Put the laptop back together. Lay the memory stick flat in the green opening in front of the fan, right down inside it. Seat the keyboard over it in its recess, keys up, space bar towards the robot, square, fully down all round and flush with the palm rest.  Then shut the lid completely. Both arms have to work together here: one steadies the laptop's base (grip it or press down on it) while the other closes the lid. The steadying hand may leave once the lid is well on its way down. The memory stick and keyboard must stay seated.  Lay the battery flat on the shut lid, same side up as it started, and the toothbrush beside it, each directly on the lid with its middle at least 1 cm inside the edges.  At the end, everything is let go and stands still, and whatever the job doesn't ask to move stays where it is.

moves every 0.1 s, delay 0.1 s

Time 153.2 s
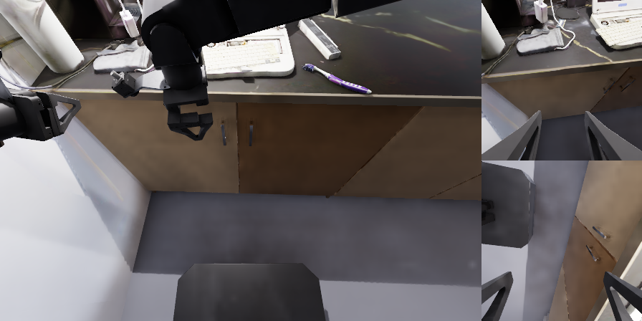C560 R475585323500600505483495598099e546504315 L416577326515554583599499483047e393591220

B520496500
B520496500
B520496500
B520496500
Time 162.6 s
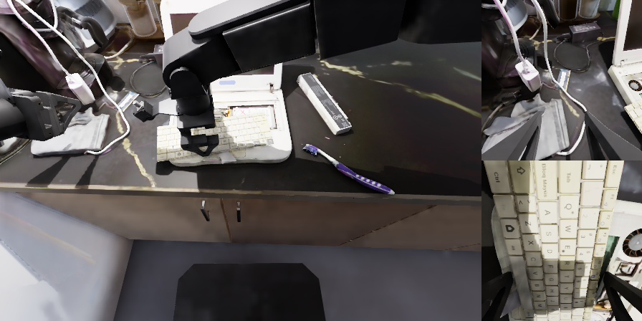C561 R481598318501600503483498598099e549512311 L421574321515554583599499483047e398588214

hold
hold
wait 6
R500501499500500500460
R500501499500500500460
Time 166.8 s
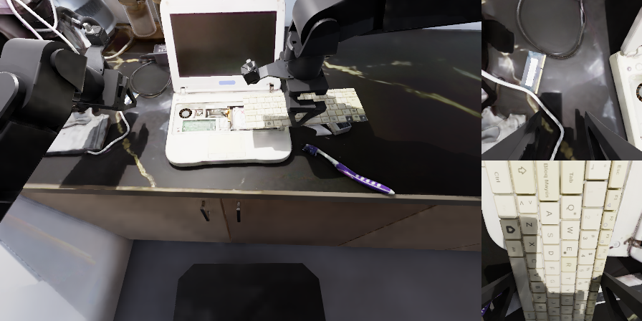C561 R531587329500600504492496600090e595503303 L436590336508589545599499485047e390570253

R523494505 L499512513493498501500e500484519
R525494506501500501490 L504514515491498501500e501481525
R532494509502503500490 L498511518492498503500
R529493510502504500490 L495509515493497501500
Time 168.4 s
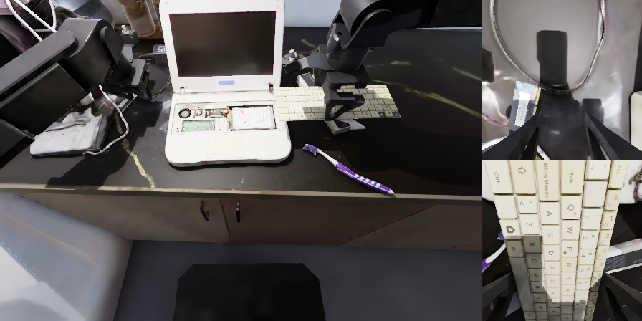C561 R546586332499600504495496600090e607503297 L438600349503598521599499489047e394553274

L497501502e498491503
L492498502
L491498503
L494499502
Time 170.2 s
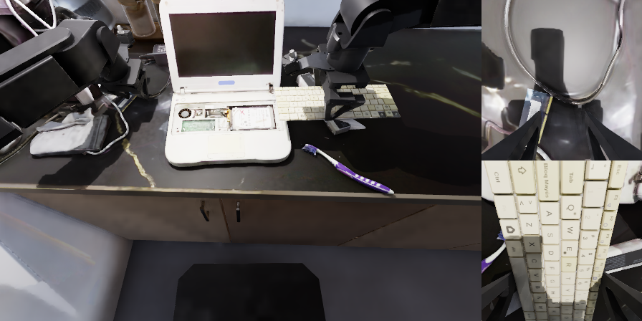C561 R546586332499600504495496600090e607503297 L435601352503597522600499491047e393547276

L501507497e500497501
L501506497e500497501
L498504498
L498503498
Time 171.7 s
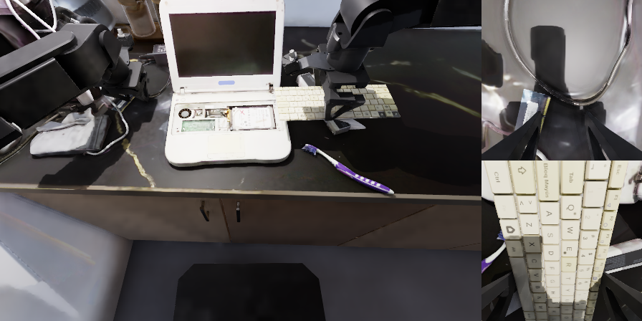C561 R546586332499600504495496600090e607503297 L435603351502598522600500494047e393546276

L522503488500503499500e502495504
L521503490500504498500e502493505
L518501489498504500500
L514501491
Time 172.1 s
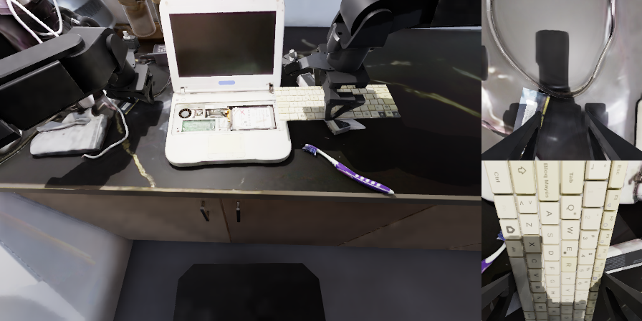C561 R546586332499600504495496600090e607503297 L438603349502597522600500494048e393544277

L515502492499503499500
L516502493500503499500
L517502492500503499500e502494505
L517503491500503499500e502493505
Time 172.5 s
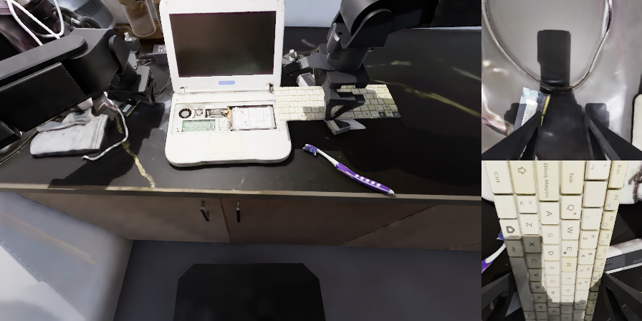C561 R546586332499600504495496600090e607503297 L440603348501597522600500495048e393544278

L514502492499504499500
L511503494499503499500
L510503494499503499500
L510503494499503499500
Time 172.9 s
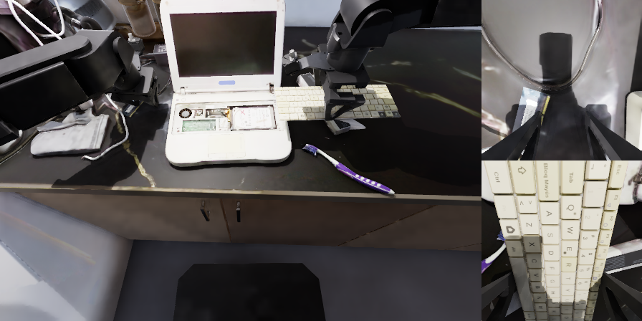C561 R546586332499600504495496600090e607503297 L442603347501597523600500494048e393542279

L500500500500500500500
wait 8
L505500499
L508500498
L511501498
L515501498
L517502498
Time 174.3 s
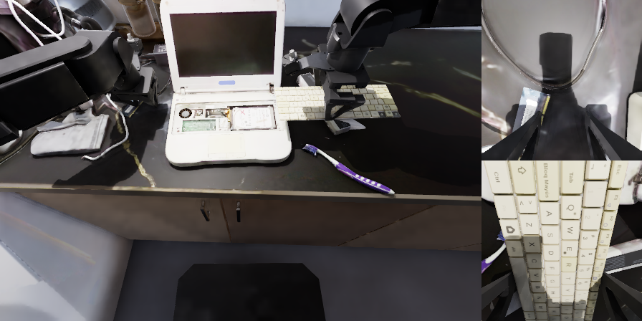C561 R546586332499600504495496600090e607503297 L441603347500597523600501496048e393542279

L521502497e508497510
L520495497500503499500e506492509
L517488497499504499500
L509489500496508499500
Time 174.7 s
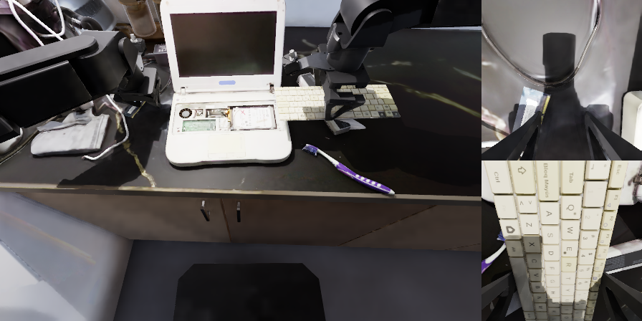C561 R546586332499600504495496600090e607503297 L443603346499598522600501497048e394540281

L501491504493511500500
L496493508497506500500
L492495511497503500500
L495497506494507500500e503483507
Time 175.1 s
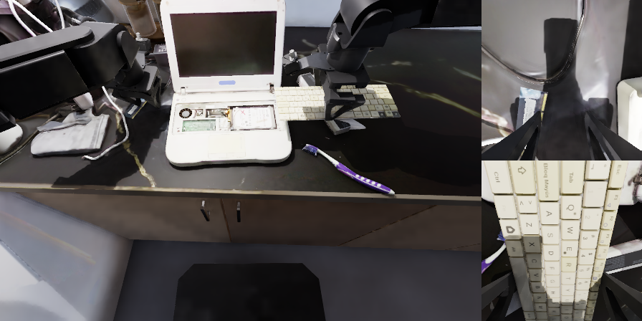C561 R546586332499600504495496600090e607503297 L444602345501599513599500485048e395537282

L491495509496505501500e504479508
L493492510500503502500
L494496507498503500500
L495498505496506500500
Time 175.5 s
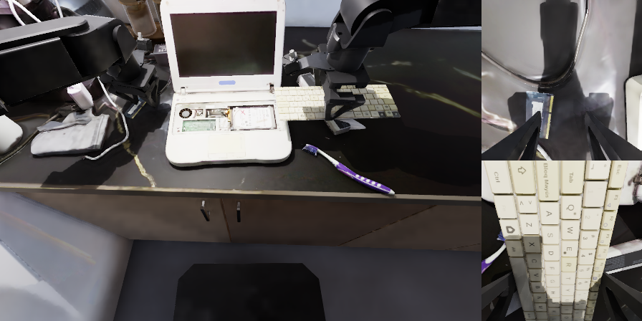C561 R546586332499600504495496600090e607503297 L442602345501600506598500478048e395532284

L492496508496505501500
L495494509497504500500e506483508
L499494508e505485507
L499493508
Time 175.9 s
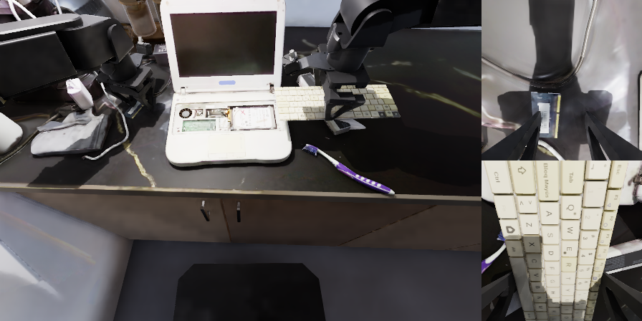C561 R546586332499600504495496600090e607503297 L438602345501600498596498473048e396529285

L504496505
L505497505
L505497504
L504497503
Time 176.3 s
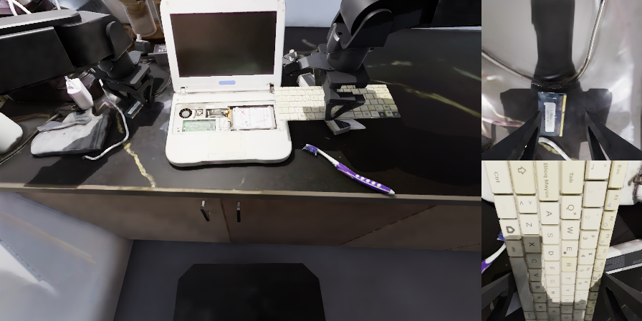C561 R546586332499600504495496600090e607503297 L438602346500600499596499472048e396527285

L503497502
L502498502
L502498502
L501498502
L500498501
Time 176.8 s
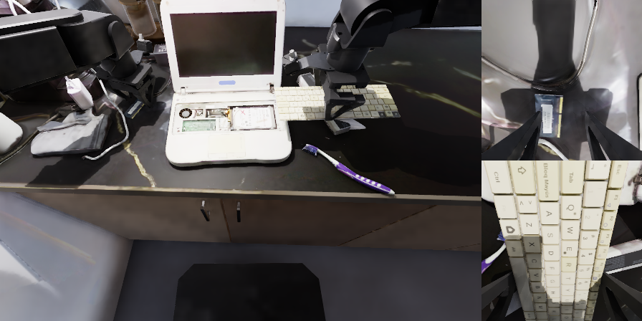C561 R546586332499600504495496600090e607503297 L439602346501600499596499472048e397528286

L499498501
hold
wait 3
L498500500
L495501501500498500500
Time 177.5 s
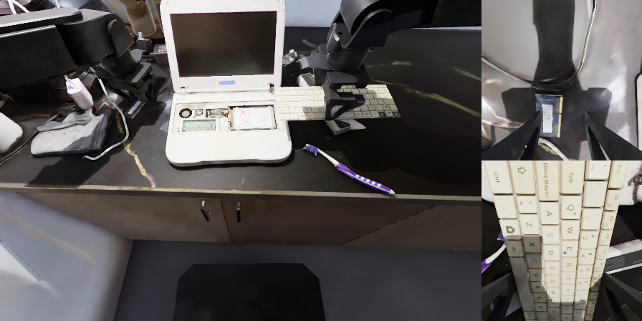C561 R546586332499600504495496600090e607503297 L439601347501600499596499472048e397527286

L493502501
L493502501500497501500e500492501
L493503500e501490502
L491502499499498501500
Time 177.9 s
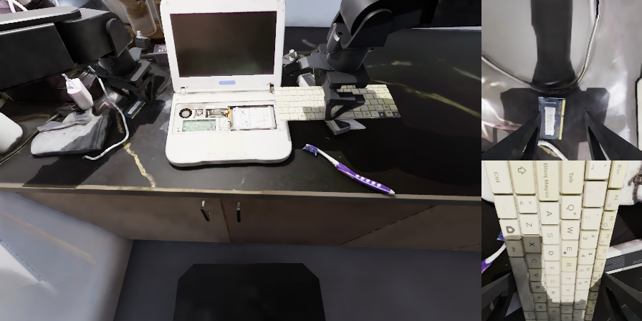C561 R546586332499600504495496600090e607503297 L438601348501600501596499473048e397527286

L493508497499497501500
L495512496
L496514494
L496513494e502497502
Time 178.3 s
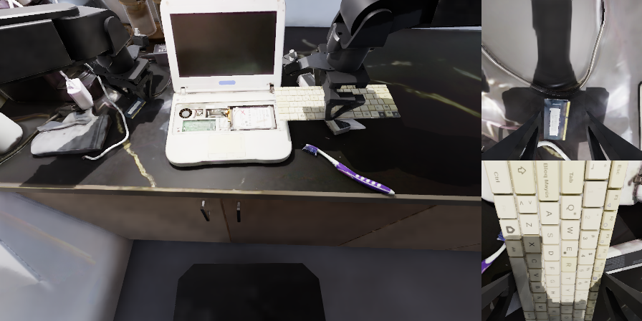C561 R546586332499600504495496600090e607503297 L437600349501600503596499474048e397525286

L495512493497499501500e502497502
L494507494497499502500
L496503498
L498504497
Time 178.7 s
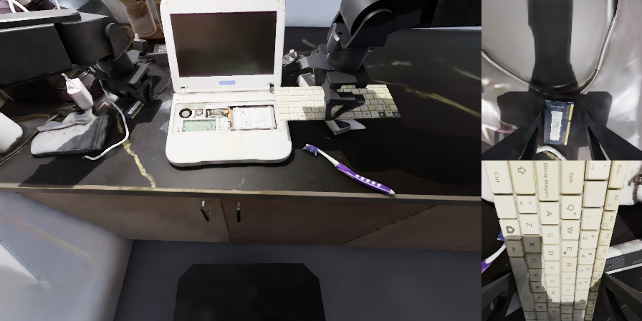C561 R546586332499600504495496600090e607503297 L436603348501600501597499475048e397524287

L498504497
L499503498
L499502498
L499502499
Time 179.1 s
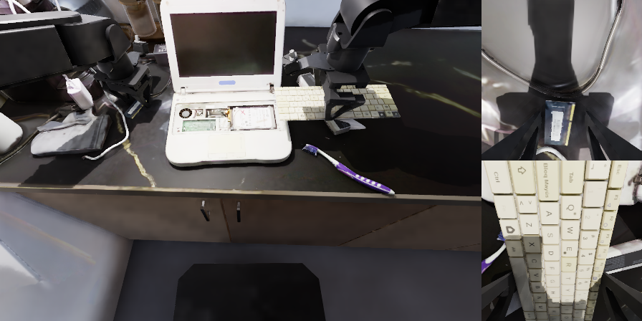C561 R546586332499600504495496600090e607503297 L436604348501600500597500475048e397524287

L499502499
L499502499
L499502499
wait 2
L500501499500500500494
L500501499500500500494
L500500499500500500489
L500500499500500500489
L501500499500500500489
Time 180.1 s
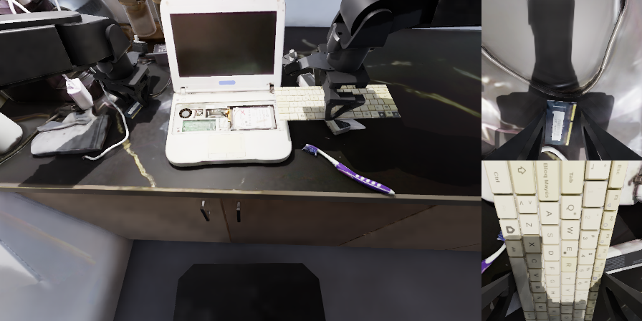C561 R546586332499600504495496600090e607503297 L436604348500600500597500475036e398524287

L501500500500501500489
L501500500500501499489
L501500500500500499489
L500500500500500500494
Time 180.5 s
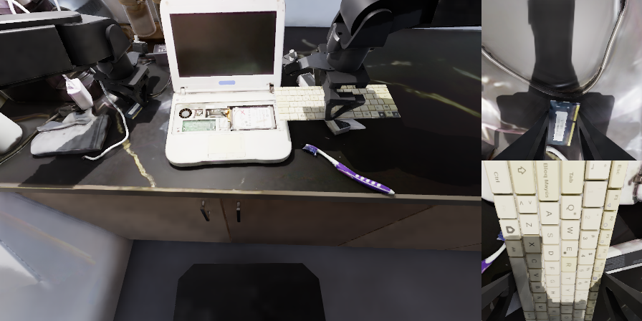C561 R546586332499600504495496600090e607503297 L436604348500600500597500475030e398524287

L501500500500501500494
L501500500500500500494
L500500500500500500505
hold
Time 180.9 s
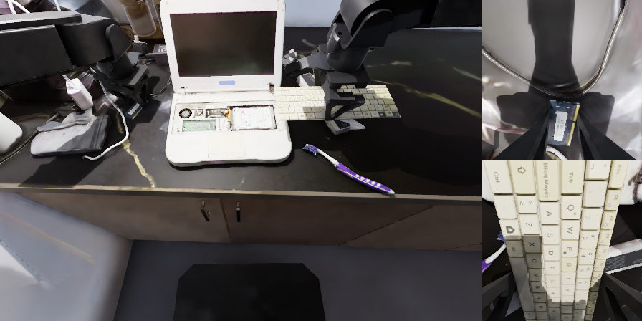C561 R546586332499600504495496600090e607503297 L436604348500600500597500475030e398524287

hold
L505494500
L509487500
L514475487
L519465473
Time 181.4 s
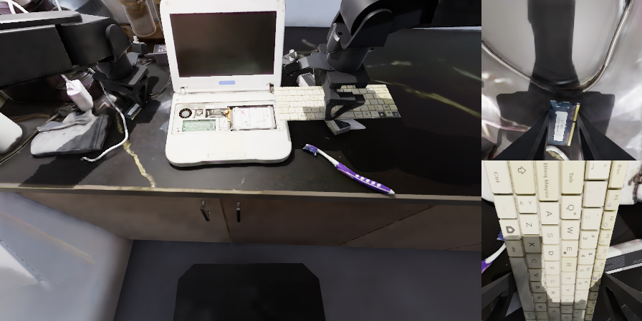C561 R546586332499600504495496600090e607503297 L436603346499600498597501477030e397523286

L524468466502510498500
L523479467502514498500
L522487472501513499500e495484495
L522489479502516500500e501483500
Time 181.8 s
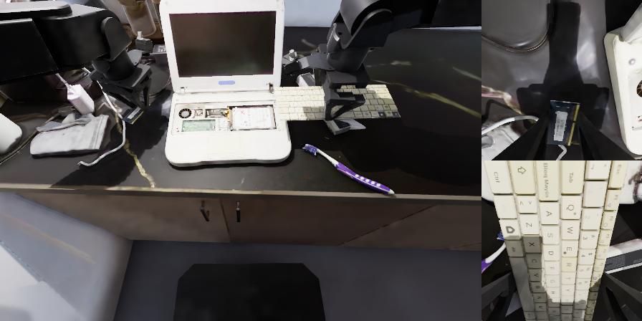C561 R546586332499600504495496600090e607503297 L444595335501600499594499467030e393519283

L520489484502518501500
L522492488501520500500
L524495491501521500500
L525493496502520500500
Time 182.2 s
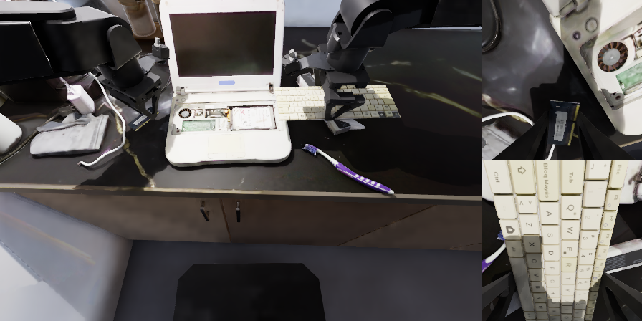C561 R546586332499600504495496600090e607503297 L450593329500600500585500447030e394516284

L528493496501521500500e515486513
L527494496501521500500e516485514
L525494497501520501500
L525496497502520501500
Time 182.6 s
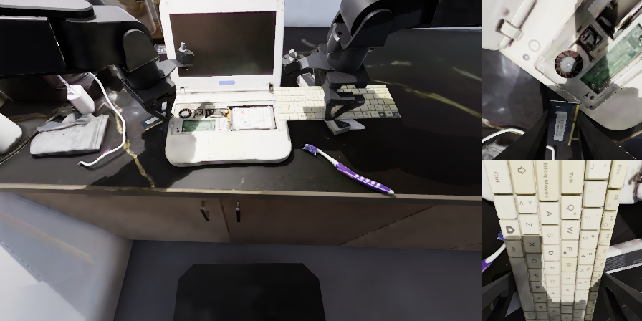C561 R546586332499600504495496600090e607503297 L459593328500600500568500426030e399513288

L526496499502520501500
L527495500501520500500
L527495503502519500500
L523497506502516501500
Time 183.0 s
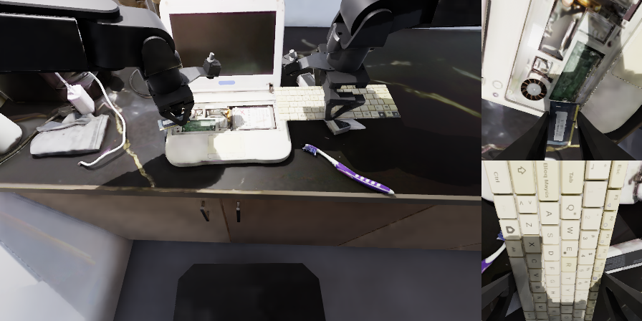C561 R546586332499600504495496600090e607503297 L469593326500600500544500410030e405512293

L519497506502514501500e521488512
L516496506502512501500e518487510
L507494506502506502500
L506498505502504500500
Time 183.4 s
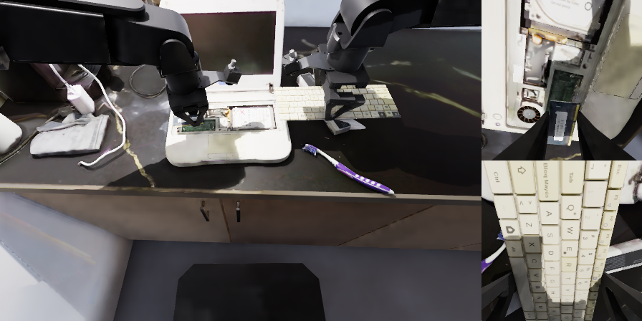C561 R546586332499600504495496600090e607503297 L476593326500600501528501404030e412510297

L505501504502505500500
L506503503501505501500
L507504502501505501500
L507504502501505501500
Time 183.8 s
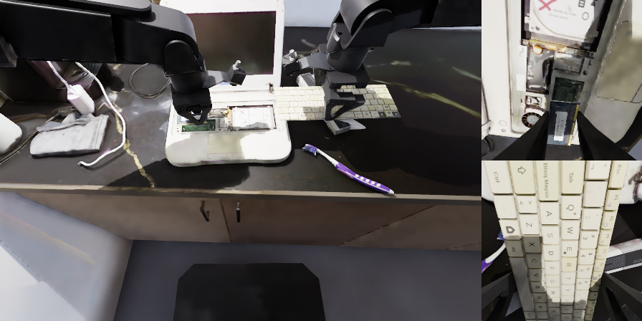C561 R546586332499600504495496600090e607503297 L478594327500600503523503403030e413510298

L507505501500505501500
L505505500500504500500
L503503500
hold
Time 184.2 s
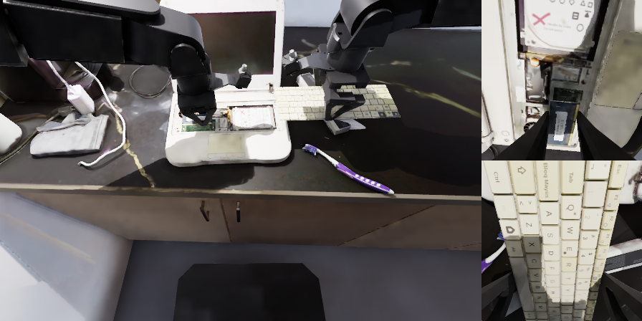C561 R546586332499600504495496600090e607503297 L480595328500600503518503402030e416511299

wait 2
L500504500499501501500
L500507499499502501500
L501509498498502501500
L501509497
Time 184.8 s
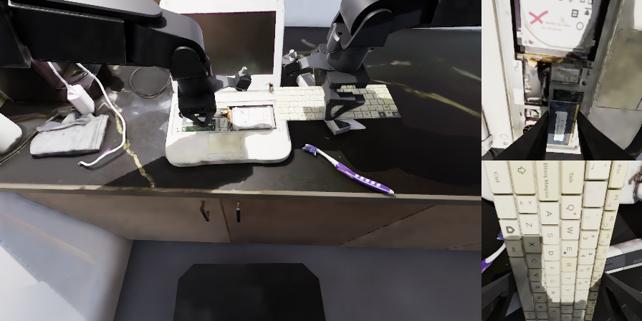C561 R546586332499600504495496600090e607503297 L480596328500600502516503401030e416511300

L502507499
L501504499
hold
hold
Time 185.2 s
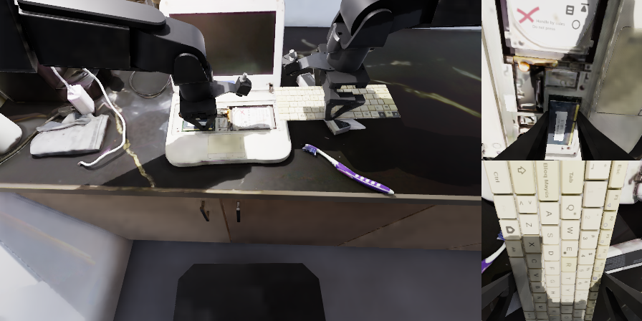C561 R546586332499600504495496600090e607503297 L480599327499600501516501401030e417513300

hold
L501500500499501500514
L501500500499500500508
hold
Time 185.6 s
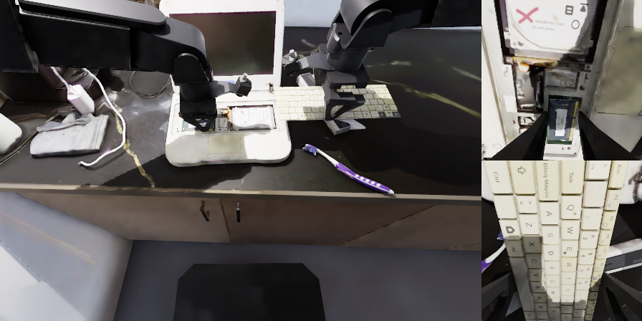C561 R546586332499600504495496600090e607503297 L480599327499600501515501401037e417513300

hold
hold
hold
hold
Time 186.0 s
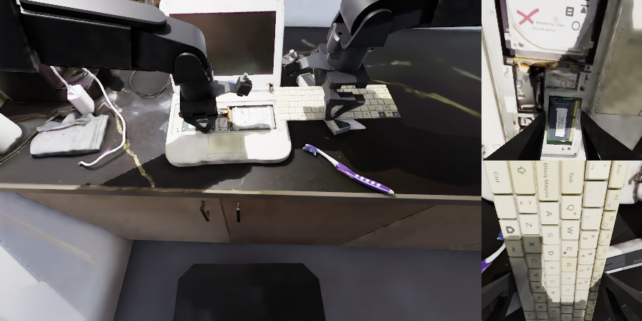C561 R546586332499600504495496600090e607503297 L480599327500600501515501401038e417512300

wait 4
L500487500500500500494
L500475500500500500494
L498477498505497493489
L496483493509493485489
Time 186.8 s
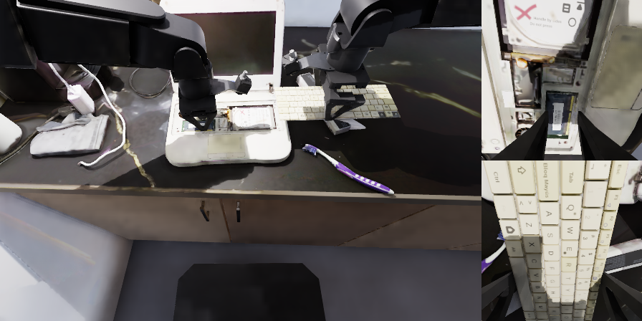C561 R546586332499600504495496600090e607503297 L481596326500600499517499401030e415512299

L488492484509491484489
L488496479507491484489
L494497476506493483490
L494496479507493483493
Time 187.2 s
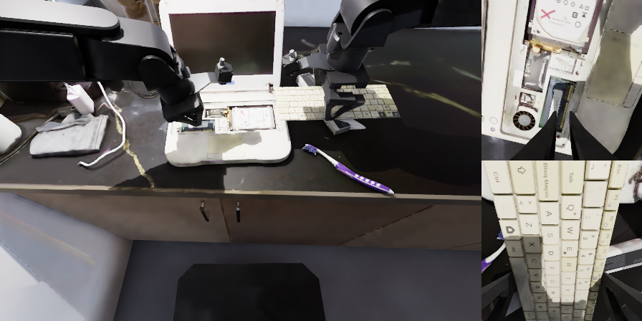C561 R546586332499600504495496600090e607503297 L478593324521597513531506405011e402513290

R485501501 L493495481506493486495
R470502501 L493496482506493488500
R461501500 L497494486506495489500e477514475
R460503500 L495495485505495489500
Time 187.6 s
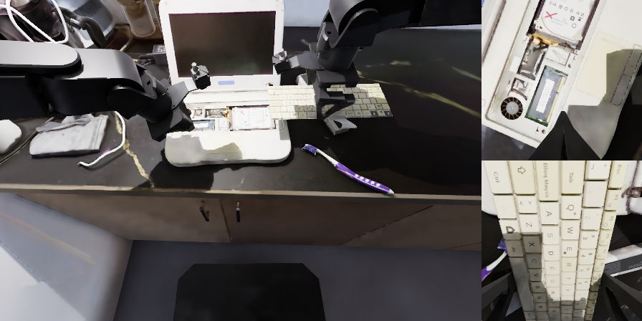C561 R540585332500600505495495600090e603503299 L475593319537589525542508410000e391518280

R464506501 L495495487505493488500
R466506502 L493494487505493489500
R465504502 L495494487506494489500
R463504503499501499490 L494494487506494489500
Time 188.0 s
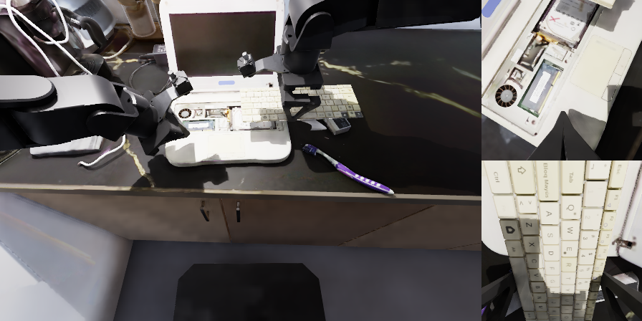C561 R525586331500600505494495600090e591504305 L474593315548581535552506415000e384523272

R464505503 L494495486505494490500
R463505503 L493494487505494489500
R464505503 L494493487506494488500
R465505504 L492494488506493490500
